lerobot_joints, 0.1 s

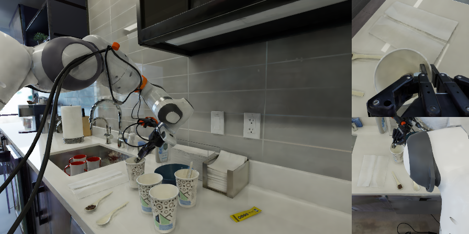R joints 7 38 -1 -81 37 93 59, 601 229 108, -41 55 -73, 86 50 -11, 8. Camera 127 -442 390, 73 67 -11, 67 -74 -2
{"j1.pos": 7.5, "j2.pos": 38.0, "j3.pos": -0.9, "j4.pos": -80.9, "j5.pos": 36.6, "j6.pos": 93.4, "j7.pos": 59.1, "grip.pos": 10}

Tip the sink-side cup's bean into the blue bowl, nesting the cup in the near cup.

{"j1.pos": 8.4, "j2.pos": 34.4, "j3.pos": -1.7, "j4.pos": -79.3, "j5.pos": 33.2, "j6.pos": 91.2, "j7.pos": 62.9, "grip.pos": 10}
